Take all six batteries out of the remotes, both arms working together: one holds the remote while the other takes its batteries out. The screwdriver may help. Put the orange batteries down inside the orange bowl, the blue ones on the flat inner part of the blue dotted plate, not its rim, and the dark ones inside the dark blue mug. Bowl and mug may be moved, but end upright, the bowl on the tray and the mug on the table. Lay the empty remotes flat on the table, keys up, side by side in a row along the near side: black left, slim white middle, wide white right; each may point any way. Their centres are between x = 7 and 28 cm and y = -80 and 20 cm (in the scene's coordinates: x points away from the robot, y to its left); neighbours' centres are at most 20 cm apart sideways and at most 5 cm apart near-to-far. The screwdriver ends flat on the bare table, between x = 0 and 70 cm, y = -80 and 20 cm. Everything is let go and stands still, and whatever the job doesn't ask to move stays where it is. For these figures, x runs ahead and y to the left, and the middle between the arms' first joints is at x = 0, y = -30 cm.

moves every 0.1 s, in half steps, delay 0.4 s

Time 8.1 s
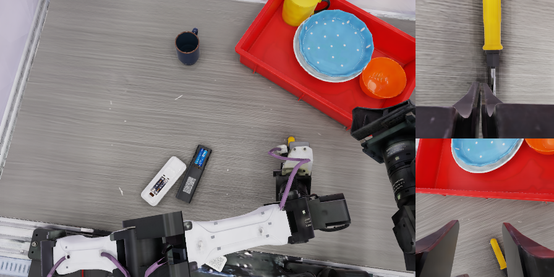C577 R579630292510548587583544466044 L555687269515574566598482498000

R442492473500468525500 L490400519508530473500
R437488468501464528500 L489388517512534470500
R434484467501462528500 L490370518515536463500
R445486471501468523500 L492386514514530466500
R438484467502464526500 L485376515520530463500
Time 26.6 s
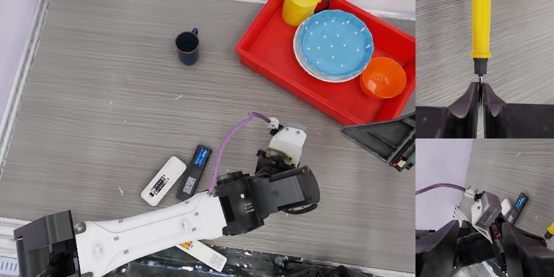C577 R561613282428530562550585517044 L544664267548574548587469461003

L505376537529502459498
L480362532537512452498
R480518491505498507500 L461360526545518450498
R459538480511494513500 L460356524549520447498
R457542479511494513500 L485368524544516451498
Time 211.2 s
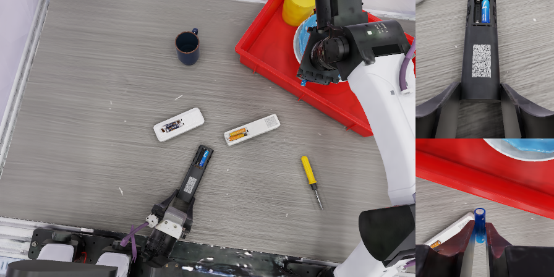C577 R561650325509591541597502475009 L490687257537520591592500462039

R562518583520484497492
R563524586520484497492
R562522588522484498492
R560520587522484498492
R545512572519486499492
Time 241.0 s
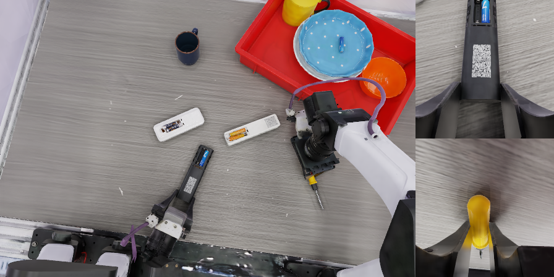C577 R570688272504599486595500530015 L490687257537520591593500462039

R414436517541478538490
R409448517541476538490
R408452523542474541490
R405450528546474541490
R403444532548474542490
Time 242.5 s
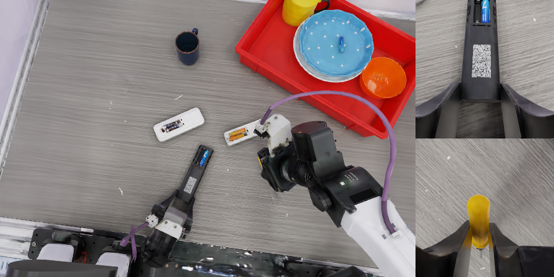C577 R536669272454584529575519563015 L490687257537520591593500462039

R392402535557474551490
R393398533558474552490
R393392533558472552490
R393396529558472552490
R418410526545478543490
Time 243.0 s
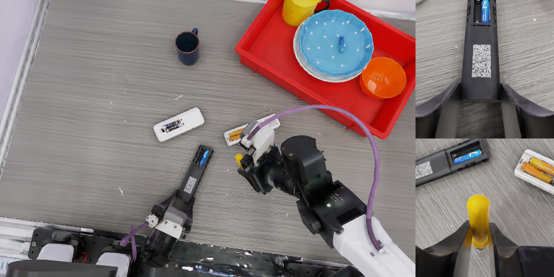C577 R522666274435565538562518577015 L490687257537520591593500462039

R423414520545480543490
R429412518545480543490
R433416514543480539490
R444432511535484532490
R455438512531488526490
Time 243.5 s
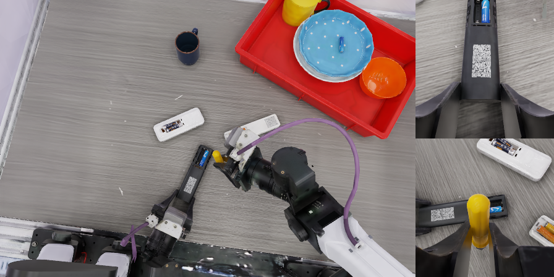C577 R508661277419542540549511587015 L490687257537520591593500462039

R463448510526490523490
R469458506522492519490
R475462505518492517490
R478462504517494514490
R479464505516494513490
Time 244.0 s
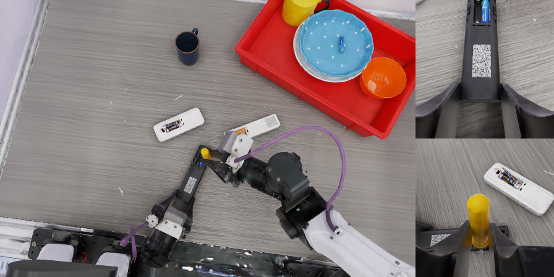C577 R501659278412527539542505590015 L490687257537520591593500462039

R480464503516494513490
R481462506516494513490
R481458506514494512490
R481454506514494512490
R481452506514494512490
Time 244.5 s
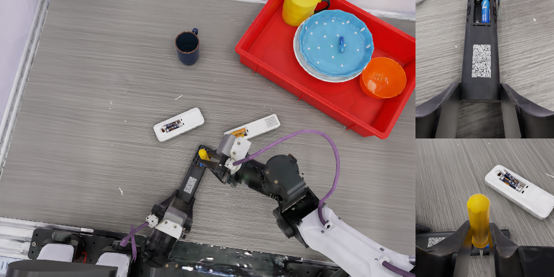C577 R500661278411524539541504591015 L490687257537520591593500462039

R481452506514494512490
R481452506514494512490
R484454505514494512490
R484458505512496511490
R487466507510498507490
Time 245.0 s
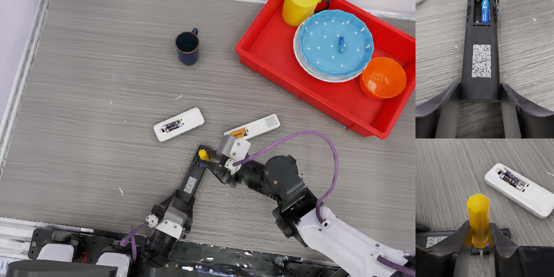C577 R500662278411524539541504591015 L490687257537520591593500462039

R492476507506500506490
R496484507
R500492504
R501498503
hold
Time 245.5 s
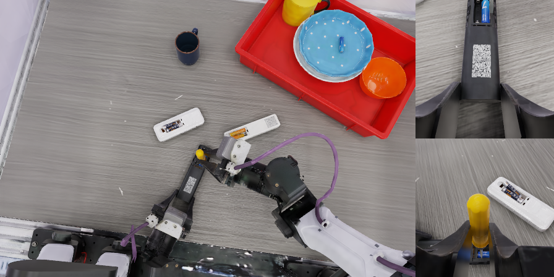C577 R498658278409518538538501592015 L490687257537520591593501462039

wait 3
R501508503496502498490
R501516503
R501518503
R504524502
R504532502
R504532502
R504536500496500495490
R505534498496500495490
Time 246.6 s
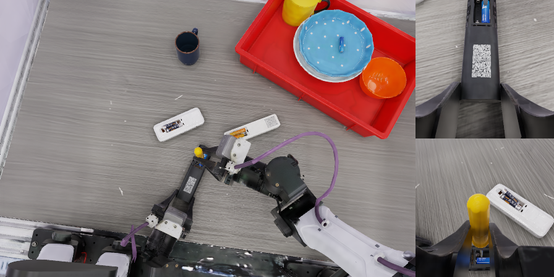C577 R498656279409516538538501592015 L490687257537520591593501462039

R505534498
R506538497496500495490
R506536497496500495490
R507532495496500495490
R507530495496500495490
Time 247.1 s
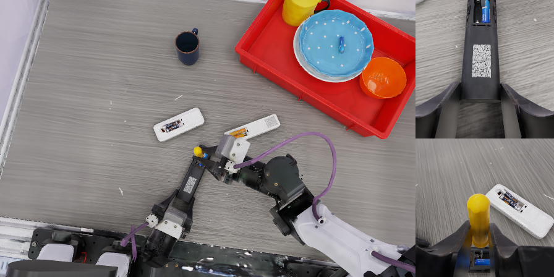C577 R497657279409515538538500592015 L490687257537520591593501462039

R509530496496500495490
R510530494494500494490
R508532493494500494490
R507530492494500494490
R507526492496500495490
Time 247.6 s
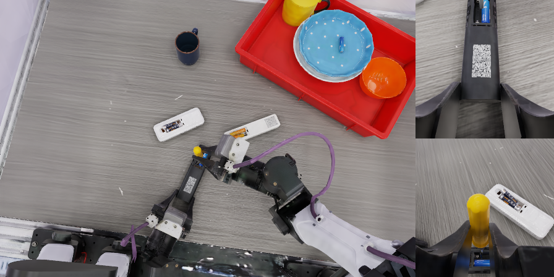C577 R497658280409515538538500592015 L490687257537520591593501462039

R506518494
R504508497
R504508497
R504508497
R501508498
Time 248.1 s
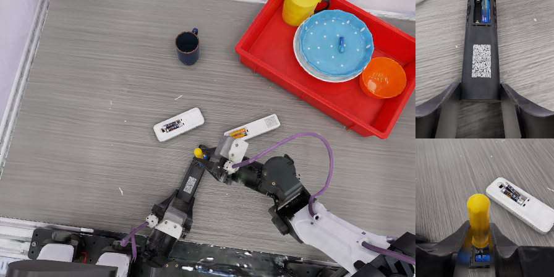C577 R497661279409517538538501592015 L490687257537520591593501462039

R501508498
R501506498
R503506499
R503508499
R503506499
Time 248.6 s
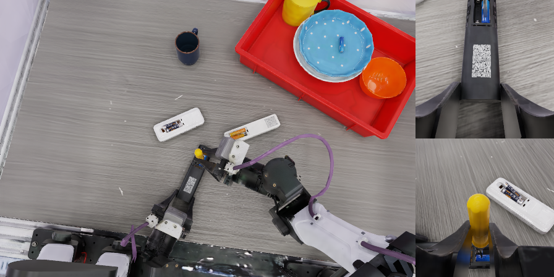C577 R498661279409516538538501592015 L490687257537520591593501462039

R501506498
R502506496
R501506494
R500506491
R499508486
R498508483
R495508479
R493508476494502499490
R492508473492500498490
R494508477492500498490
R496508482491500500490
R499506488491502500490
R497498489495500502490
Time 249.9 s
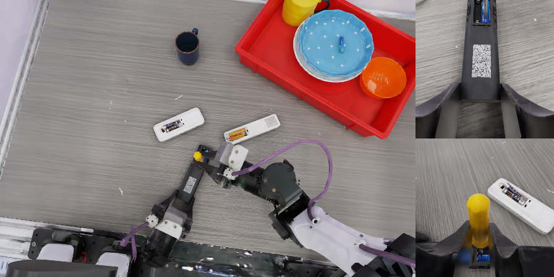C577 R497661277409516538539498592015 L490687257537520591593501462039

R497498489495500502490
R497498489495500502490
R496498491495500502490
R496498491494498503490
R496498491494498503490
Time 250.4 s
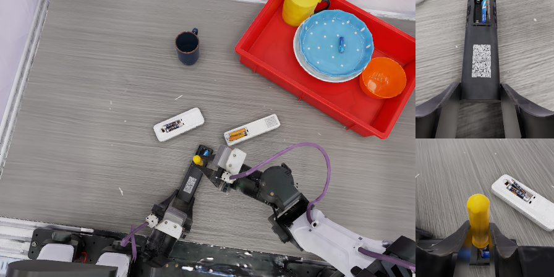C577 R497662276409517538539499592015 L490687257537520591593501462039

R496498491495496502490
R496498491495496502490
R496500491
R496500491
R495498493
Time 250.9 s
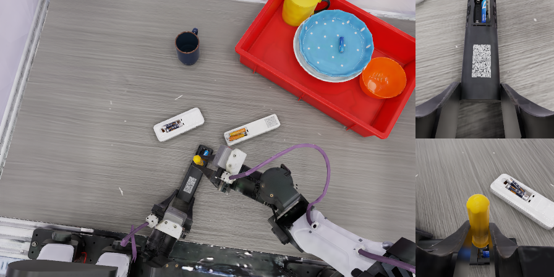C577 R497662276410518540541499591015 L490687257537520591593501462039

R495498493
R495498493
R499508493
R503514495
R505518496
R505522498
R507528499
R507532499
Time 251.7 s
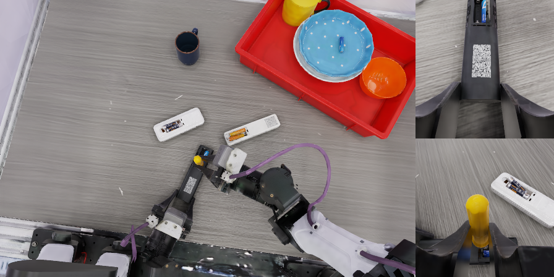C577 R497662275410518540541500591015 L490687257537520591592501462039

R509536500
R510534503
R509534505499498493490
R509534505498500492490
R509534505498500492490
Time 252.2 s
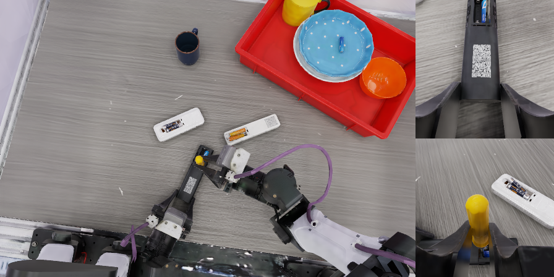C577 R498662276409515539540502592015 L490687257537520591592501462039

R509534505498500492490
R509532505498500492490
R509532505498502492490
R509532505499502490490
R509530505499504490490
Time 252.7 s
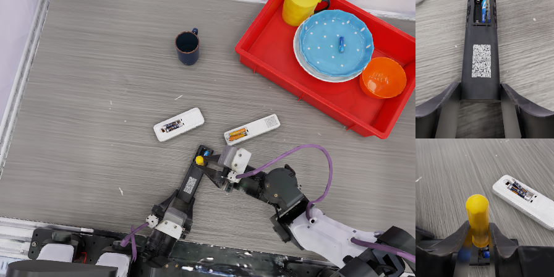C577 R498663276409514538539502592015 L490687257537520591592501462039

R509530505497504489490
R509530505497504489490
R509528505497504489490
R509526505498504492490
R509526505498504492490
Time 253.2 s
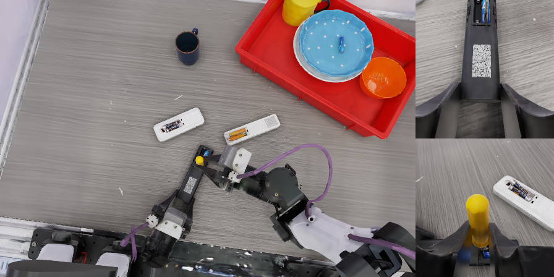C577 R498663276408513537537502593015 L490687257537520591592501462039

R509526505498504492490
R509524505496504491490
R509524505496504491490
R509524505496504491490
R509524505496504491490
R509524505496504491490
